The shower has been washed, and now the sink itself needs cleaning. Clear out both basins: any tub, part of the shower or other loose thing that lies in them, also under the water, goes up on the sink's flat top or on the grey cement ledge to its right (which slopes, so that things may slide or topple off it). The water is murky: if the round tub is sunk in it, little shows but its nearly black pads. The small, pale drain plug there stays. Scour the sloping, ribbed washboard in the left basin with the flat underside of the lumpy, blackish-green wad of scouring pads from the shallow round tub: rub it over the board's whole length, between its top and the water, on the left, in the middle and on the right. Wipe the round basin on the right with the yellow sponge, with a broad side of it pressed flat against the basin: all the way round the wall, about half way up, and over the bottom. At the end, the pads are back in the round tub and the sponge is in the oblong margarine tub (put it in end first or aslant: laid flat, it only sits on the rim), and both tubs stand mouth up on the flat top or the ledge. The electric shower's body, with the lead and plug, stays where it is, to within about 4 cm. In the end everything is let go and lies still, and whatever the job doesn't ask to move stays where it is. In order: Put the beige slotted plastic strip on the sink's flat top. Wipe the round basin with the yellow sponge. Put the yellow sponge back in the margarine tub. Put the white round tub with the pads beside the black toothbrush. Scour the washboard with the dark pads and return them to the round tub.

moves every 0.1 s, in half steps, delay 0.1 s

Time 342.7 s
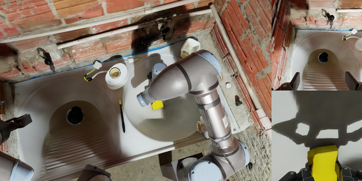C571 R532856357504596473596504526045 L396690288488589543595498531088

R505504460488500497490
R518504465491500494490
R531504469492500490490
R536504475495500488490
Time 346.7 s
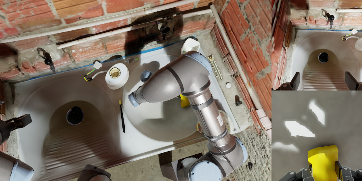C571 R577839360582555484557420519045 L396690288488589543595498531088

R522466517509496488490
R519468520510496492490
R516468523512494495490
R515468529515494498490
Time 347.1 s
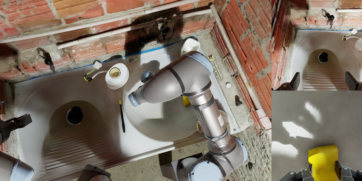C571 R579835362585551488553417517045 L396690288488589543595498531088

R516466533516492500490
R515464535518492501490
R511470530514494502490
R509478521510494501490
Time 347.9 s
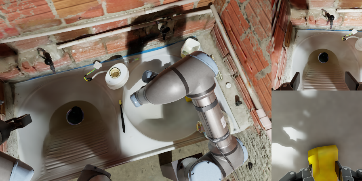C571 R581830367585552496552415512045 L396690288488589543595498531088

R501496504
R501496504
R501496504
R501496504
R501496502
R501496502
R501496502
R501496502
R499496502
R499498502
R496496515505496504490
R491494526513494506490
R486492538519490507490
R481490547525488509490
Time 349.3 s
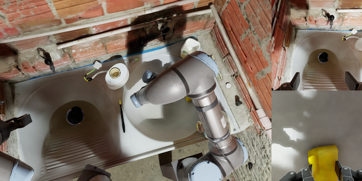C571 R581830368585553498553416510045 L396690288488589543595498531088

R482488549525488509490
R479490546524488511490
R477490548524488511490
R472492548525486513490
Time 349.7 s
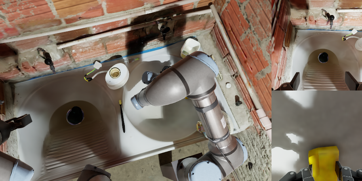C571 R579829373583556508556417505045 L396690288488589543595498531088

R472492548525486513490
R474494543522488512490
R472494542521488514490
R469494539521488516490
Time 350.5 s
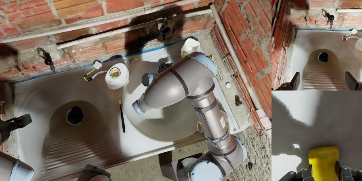C571 R572828383573562526565424497045 L396690288488589543595498531088

R464498532518486519490
R461498531518486519490
R459498530519484522490
R464500525516488519490
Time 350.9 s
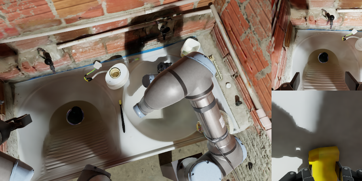C571 R568828387567566535571430495045 L396690288488589543595498531088

R463500523515488521490
R461502522513486522490
R459502522513486522490
R454502523514484525490
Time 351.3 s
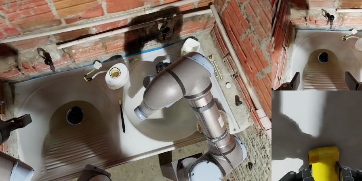C571 R563828390559569543577437495045 L396690288488589543595498531088

R464502517511488520490
R462502517511486522490
R461502514510486524490
R456504515510484525490
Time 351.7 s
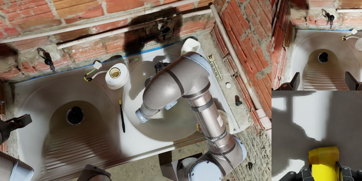C571 R559829392551571548582443497045 L396690288488589543595498531088

R455504515512484526490
R453504514509484527490
R451504512509482529490
R449504511508482531490
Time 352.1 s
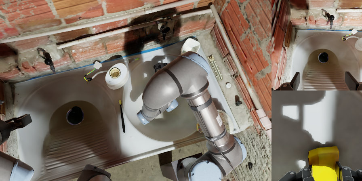C571 R554829393540574554588452500045 L396690288488589543595498531088

R452504510509482529490
R450504507506482531490
R449504505506482531490
R448504502506482531490
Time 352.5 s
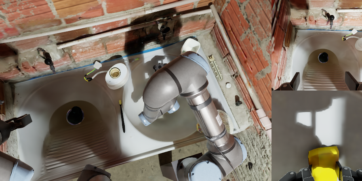C571 R548830395527576559593464505045 L396690288488589543595498531088

R452504501504484530490
R451504499504482530490
R451504499502482532490
R449504496502482532490
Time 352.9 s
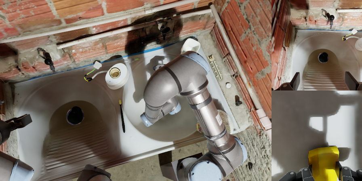C571 R542831395512578562596475511045 L396690288488589543595498531088

R451502497502482530490
R452502495500482531490
R450502493500482531490
R449500490497482532490
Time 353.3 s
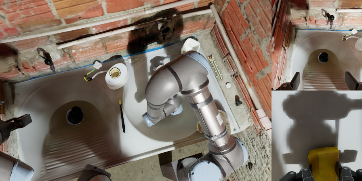C571 R536831394498578562598488518045 L396690288488589543595498531088

R451500491498484531490
R451500489496484530490
R452500487496484530490
R450498484493482531490
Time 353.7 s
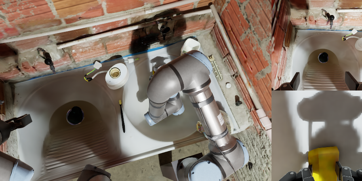C571 R530832393482578560597502526045 L396690288488589543595498531088

R452498485494482529490
R453498483492482529490
R453498481492482529490
R454498479490482530490
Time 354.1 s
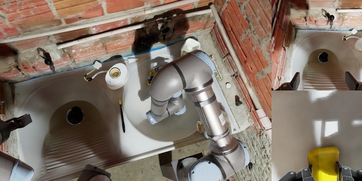C571 R524832391468576556593515532045 L396690288488589543595498531088

R454496477490484528490
R455496475488484528490
R455496473486484527490
R454496471484482527490
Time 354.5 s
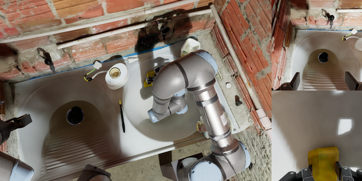C571 R519832388456574550589527538045 L396690288488589543595498531088

R457496469484482527490
R457496468482482526490
R458496466483482524490
R460496464481482524490
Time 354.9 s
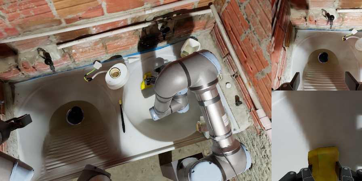C571 R514832385445572541582539541045 L396690288488589543595498531088

R460496464481482524490
R468496473485486519490
R471496471485488517490
R472496467483488516490
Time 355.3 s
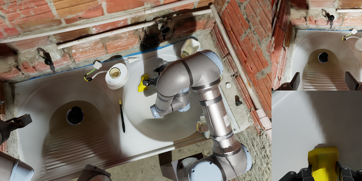C571 R510831381436570532575549543045 L396690288488589543595498531088

R468496464481486516490
R467496460479484517490
R472496465482486514490
R475498464482486514490
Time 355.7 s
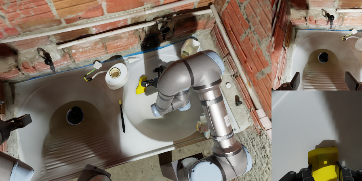C571 R506831377430568523570557543045 L396690288488589543595498531088

R475498462482486514490
R476500460480486513490
R474500458477486515490
R476500460480488513490
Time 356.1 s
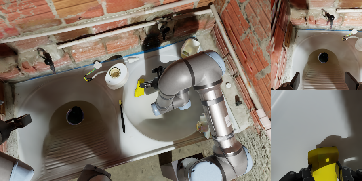C571 R503831372425565513564565542045 L396690288488589543595498531088

R478500459478488511490
R479500457479486509490
R482500454477486508490
R482500452477486508490
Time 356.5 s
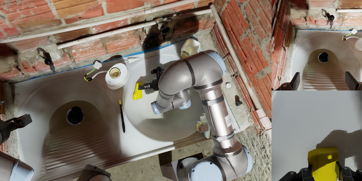C571 R501832367422563503559571539045 L396690288488589543595498531088

R483498456479486509490
R485496456478486506490
R485496456478486506490
R485498455476486504490
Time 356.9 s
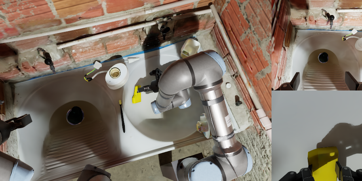C571 R499832361421560493555576535045 L396690288488589543595498531088

R486498453474486503490
R488498459479488502490
R489498458477486502490
R491498456477484500490
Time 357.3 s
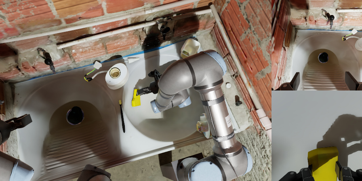C571 R498832356421558482552580530045 L396690288488589543595498531088

R494498453475484499490
R495498451473482499490
R497498449472482496490
R499498450472482496490
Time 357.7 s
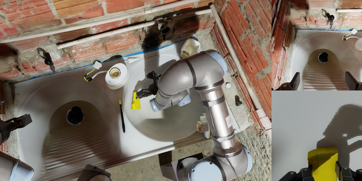C571 R497833350423556471551583524045 L396690288488589543595498531088

R501500451472482495490
R501498452472482495490
R499498465480486497490
R501498465480486497490
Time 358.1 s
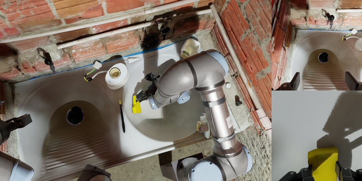C571 R498833344427554459552584518045 L396690288488589543595498531088

R503498468483486495490
R505498468483488495490
R504498470483488495490
R505498472485488496490
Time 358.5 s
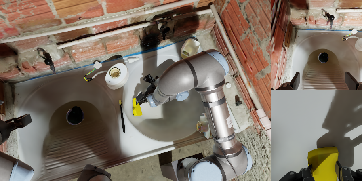C571 R498834340430552451552584514045 L396690288488589543595498531088

R505498474485488494490
R504498478489490495490
R503498482489492495490
R503498482491492495490
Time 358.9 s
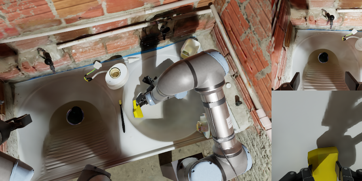C571 R499834337434550444554584511045 L396690288488589543595498531088

R504498485491494495490
R504498485492494498490
R504498486492494498490
R503498488494494498490
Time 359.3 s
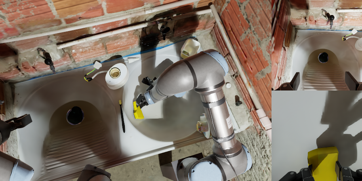C571 R499834335436549441555583509045 L396690288488589543595498531088

R503498490494494498490
R503498490495494496490
R502496492495496496490
R502496492497496497490
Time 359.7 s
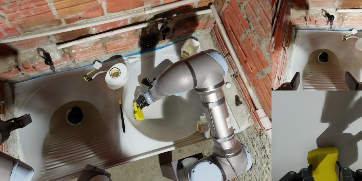C571 R500834334438548438556583508045 L396690288488589543595498531088

R502496492496496499490
R502498494
R502498494496496499490
R502498494
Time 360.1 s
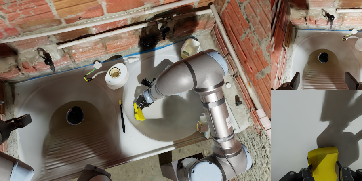C571 R500834333439547436556582507045 L396690288488589543595498531088

R502498492497496497490
R502498492497496497490
R502498492497496497490
R502498494
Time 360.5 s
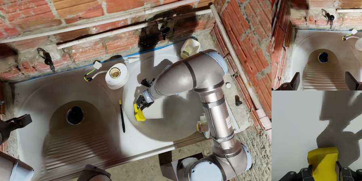C571 R501834332441547434557582506045 L396690288488589543595498531088

R501498496
hold
hold
hold
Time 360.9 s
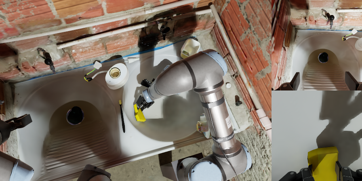C571 R501834331442546434558581506045 L396690288488589543595498531088

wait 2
R505498489493494496490
R510500478486490492490
R517502467480486488490
R519504462477484487490
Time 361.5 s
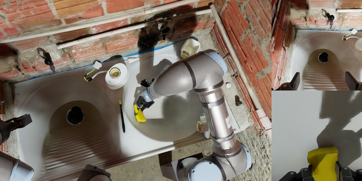C571 R502834330444545431559580505045 L396690288488589543595498531088

R524504459477484485490
R528506458476484483490
R531506457476484481490
R531506457476484481490
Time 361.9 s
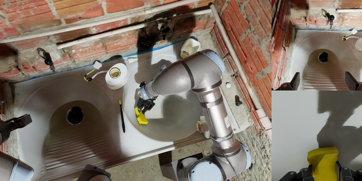C571 R504834325452542423564577502045 L396690288488589543595498531088

R524506465481486485490
R525506468481488485490
R529506469482488483490
R532506467482486481490
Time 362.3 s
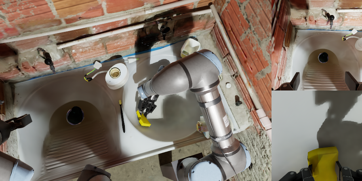C571 R507834321459538417569573500045 L396690288488589543595498531088

R537506464481486480490
R531506469484488483490
R533506470484488481490
R535506470484488481490
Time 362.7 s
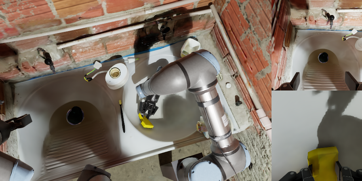C571 R511835317467535412574567499045 L396690288488589543595498531088

R539506471485486479490
R541508470484486477490
R536506475487488480490
R538506475487488478490
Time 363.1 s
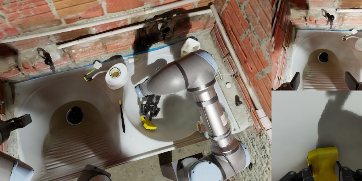C571 R516835314475532409580561500045 L396690288488589543595498531088

R540506476489488478490
R544506477488486476490
R546508477488486474490
R541508478490488476490
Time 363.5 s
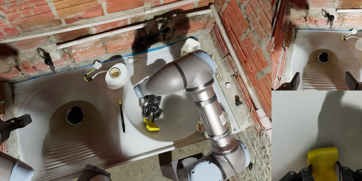C571 R520835312483530406585553502045 L396690288488589543595498531088

R543506481492488477490
R544506483492488475490
R548506484494488476490
R550506485495488474490
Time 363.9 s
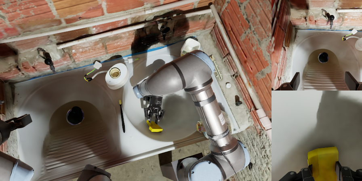C571 R525836310491528405589545504045 L396690288488589543595498531088

R547506486494488476490
R549506488497488474490
R548506490497488474490
R550506493499488475490
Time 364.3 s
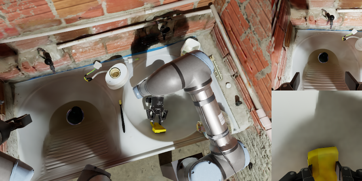C571 R531836308498528404593535509045 L396690288488589543595498531088

R552506493499488473490
R548506492499488475490
R549506495501488475490
R549506497501488473490
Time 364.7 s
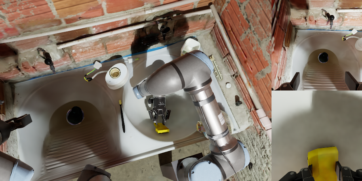C571 R537837308506527404596525513045 L396690288488589543595498531088

R551504497503488474490
R552504500504486472490
R548504499502488476490
R549502503505488474490
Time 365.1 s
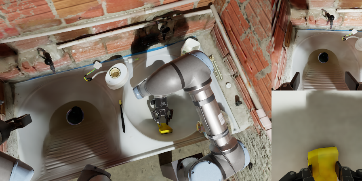C571 R543837308514528405597515519045 L396690288488589543595498531088

R548502505505488474490
R550500507507486475490
R551500510507486475490
R545500508508488477490
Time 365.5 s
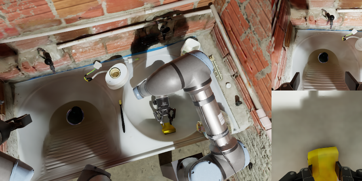C571 R548837309522528407597504524045 L396690288488589543595498531088

R545500510508488477490
R546498513511488476490
R548498515511486476490
R550498516511486476490
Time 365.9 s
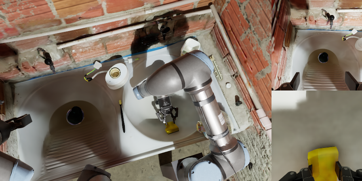C571 R553837310530529409595494529045 L396690288488589543595498531088

R544498514510488478490
R543498516510488478490
R543496518510488478490
R544496520513486477490
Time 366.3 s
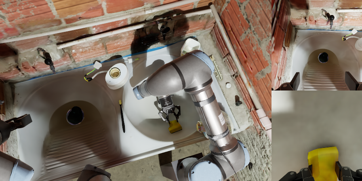C571 R559836313537530412593484534045 L396690288488589543595498531088

R546494523513486477490
R542494522512486478490
R541494524512486478490
R539494525512486478490
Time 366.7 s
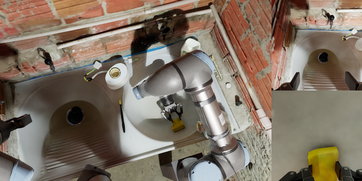C571 R564836315545531416589474538045 L396690288488589543595498531088

R540494528514486479490
R542492528514486479490
R538492527514488481490
R538492529515488481490
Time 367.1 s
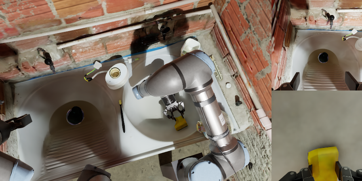C571 R568835319552531421584464541045 L396690288488589543595498531088

R537492531517488482490
R537492533517488482490
R536492535517486482490
R534492534517486482490
